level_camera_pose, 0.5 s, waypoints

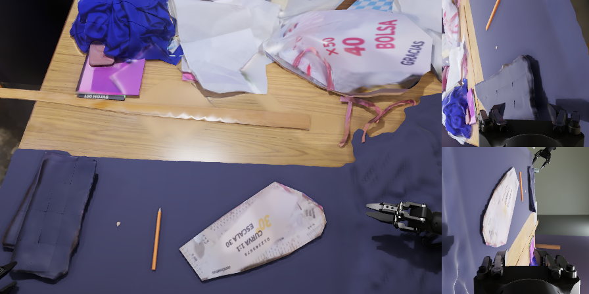R 345 875 271, -91 30 30, -29 -95 9, 49. L -482 952 140, 43 55 72, -28 83 -48, 74. Camera 1003, 0 90 44, 100 0 0
R586719318409530530471405509049 L379738285543555572472583452074

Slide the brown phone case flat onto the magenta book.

R586719318409530530471405509050 L378738282543555571472583452089
